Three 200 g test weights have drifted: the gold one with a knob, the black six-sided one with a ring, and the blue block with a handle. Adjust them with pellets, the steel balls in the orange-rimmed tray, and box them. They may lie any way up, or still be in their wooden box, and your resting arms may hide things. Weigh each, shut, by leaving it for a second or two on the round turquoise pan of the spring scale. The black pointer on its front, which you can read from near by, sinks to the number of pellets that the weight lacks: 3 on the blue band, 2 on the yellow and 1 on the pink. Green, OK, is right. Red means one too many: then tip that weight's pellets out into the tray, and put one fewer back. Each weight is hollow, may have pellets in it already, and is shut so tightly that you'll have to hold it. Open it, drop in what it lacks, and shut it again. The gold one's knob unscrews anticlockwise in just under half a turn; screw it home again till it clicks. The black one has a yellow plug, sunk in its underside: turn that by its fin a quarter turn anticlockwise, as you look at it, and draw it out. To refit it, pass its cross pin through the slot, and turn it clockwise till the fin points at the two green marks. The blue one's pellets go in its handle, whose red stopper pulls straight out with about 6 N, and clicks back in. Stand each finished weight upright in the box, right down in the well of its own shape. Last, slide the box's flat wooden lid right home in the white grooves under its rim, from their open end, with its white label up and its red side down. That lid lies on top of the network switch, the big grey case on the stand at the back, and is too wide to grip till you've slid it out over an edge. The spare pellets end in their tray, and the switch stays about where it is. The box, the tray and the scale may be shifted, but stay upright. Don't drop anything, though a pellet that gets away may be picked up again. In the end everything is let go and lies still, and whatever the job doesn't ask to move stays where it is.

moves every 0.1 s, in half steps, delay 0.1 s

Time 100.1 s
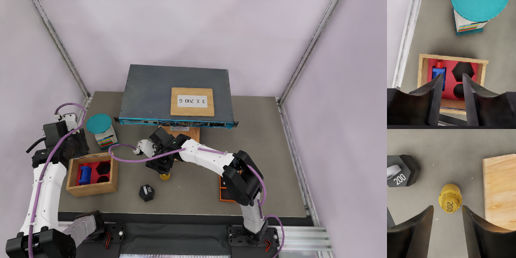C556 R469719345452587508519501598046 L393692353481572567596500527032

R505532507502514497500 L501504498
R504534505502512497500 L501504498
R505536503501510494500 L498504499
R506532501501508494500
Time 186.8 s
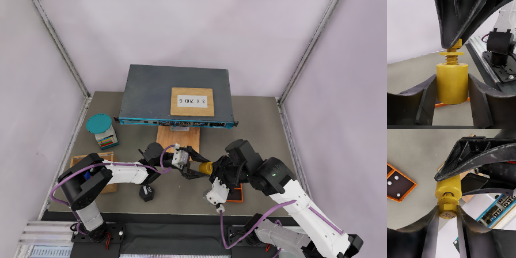C556 R523676325446580526432441543026 L521685329597488481483516403046

R497504501
R496504500
R496504500
R496502500
hold
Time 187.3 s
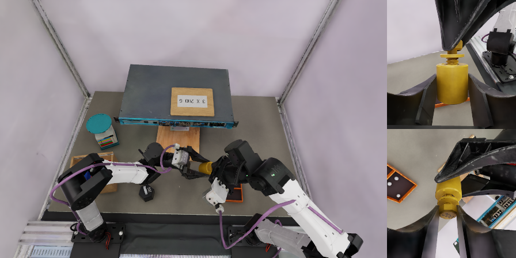C556 R522677325446580525432441543026 L521685329597488481483516403046

hold
hold
hold
R497504501494510503490
R496504503487518507490
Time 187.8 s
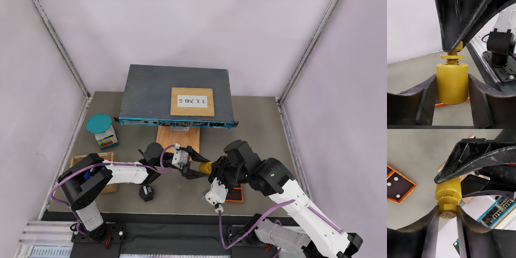C556 R522677326446580526432441543026 L521685330597488481483516403046

R494506503481526510490
R494506503478532511490
R495502502482524508490
R497500501487516507490
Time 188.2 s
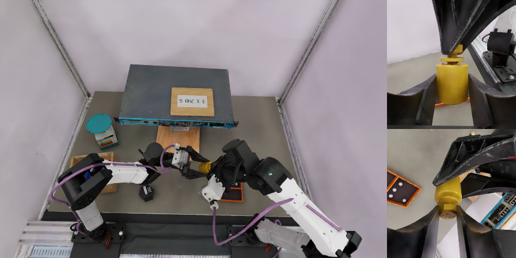C556 R521678326446580526440442554026 L521685330598488481483516403046

R498496499493508505490 L501496498
R498494499496504503490 L501494498
R498494499 L501494498
R498494499 L500494500
